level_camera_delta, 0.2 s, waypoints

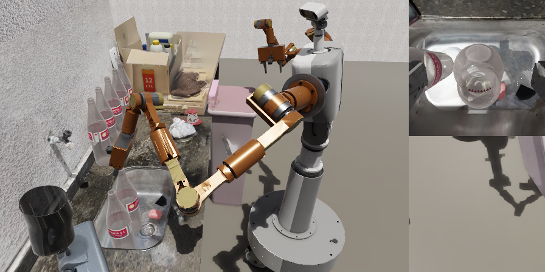R 425 694 1729, 19 97 -15, -86 23 45, 84. L -303 681 801, -33 94 2, 6 0 100, 60. Base. Head 36 38. Camera 862, 0 56 83, 100 0 0

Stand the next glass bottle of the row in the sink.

R500500500500500500500 L492460509500499501499 B500500500 E498500
